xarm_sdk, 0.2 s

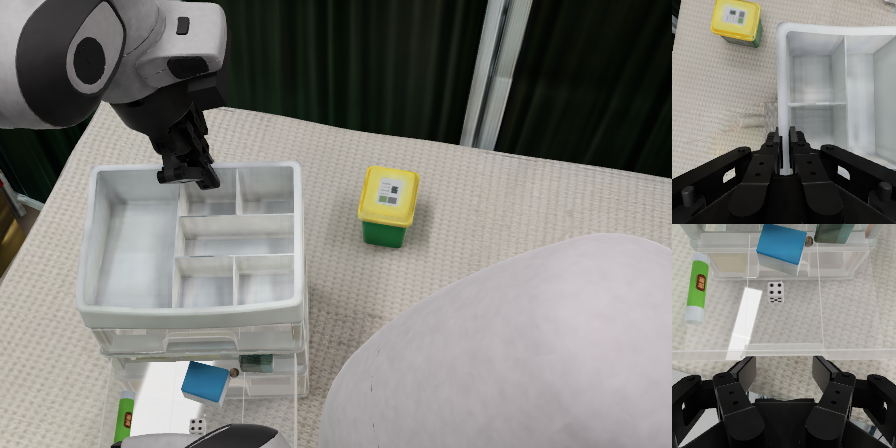R 182 178 82, 44 11 -89, 24 -97 0, 54. L 466 243 237, 7 -24 -97, -97 -25 -1, 5. Camera 10 -2 869, 55 13 -82, 22 -97 0
right.set_servo_cartesian([182.2, 178.4, 82.4, -179.9, -27.2, 14.1])
right.set_gripper_position(541)
left.set_servo_cartesian([466.2, 243.2, 236.9, -179.7, -14.5, -75.4])
left.set_gripper_position(49)

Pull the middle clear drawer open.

right.set_servo_cartesian([183.4, 179.2, 82.2, -179.9, -26.7, 14.1])
right.set_gripper_position(848)
left.set_servo_cartesian([464.2, 242.5, 236.0, -179.9, -14.5, -75.3])
left.set_gripper_position(1)
